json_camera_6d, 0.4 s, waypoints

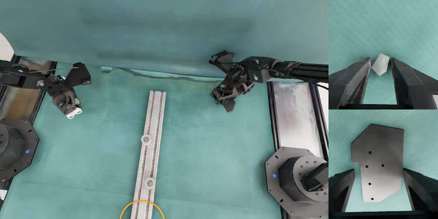R 237 -38 793, 0 42 91, 90 -40 19, 53. L -322 -19 780, 15 32 94, 52 78 -35, 22. Camera 719, 0 -41 -91
{"right": {"position": [0.237, -0.038, 0.793], "rotation": [-0.445, -0.814, 0.373, 0.896, -0.404, 0.187], "gripper": 0.053}, "left": {"position": [-0.322, -0.019, 0.780], "rotation": [0.842, -0.537, 0.045, 0.518, 0.782, -0.347], "gripper": 0.022}}

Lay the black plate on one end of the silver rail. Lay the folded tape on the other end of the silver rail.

{"right": {"position": [0.235, -0.036, 0.795], "rotation": [-0.446, -0.811, 0.380, 0.895, -0.403, 0.190], "gripper": 0.046}, "left": {"position": [-0.322, -0.020, 0.780], "rotation": [0.845, -0.533, 0.044, 0.513, 0.786, -0.344], "gripper": 0.002}}
